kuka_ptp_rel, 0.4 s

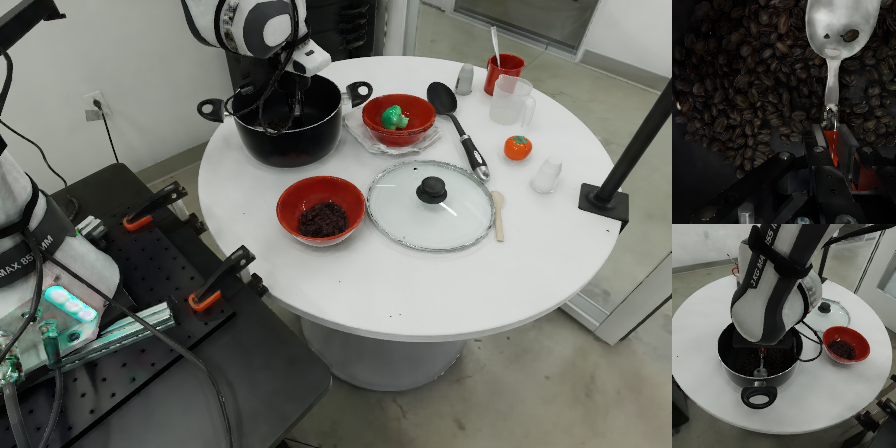R joints 24 46 -6 -116 9 161 50, 549 165 26, 1 0 -100, 64 77 0, 13. Camera 69 -459 573, 45 48 -75, 70 -71 -4

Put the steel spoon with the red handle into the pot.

PTP_REL {A1 0.10, A2 0.05, A3 -0.01, A4 -0.02, A5 0.05, A6 0.06, A7 0.03}
GRIP(0.0)
